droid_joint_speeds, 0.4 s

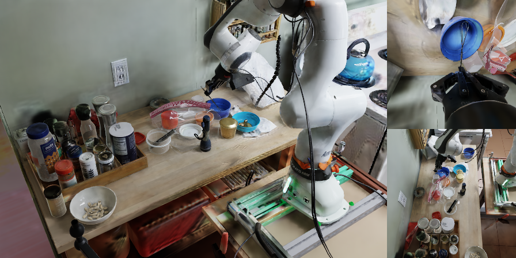R joints -18 17 18 -133 69 165 -82, 586 1 85, 42 31 -85, -29 94 20, 5. Camera -549 781 915, 68 -42 -60, -53 -85 0

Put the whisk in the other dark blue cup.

[0.00, 0.00, 0.00, 0.00, -0.03, 0.01, 0.03, 1.00]
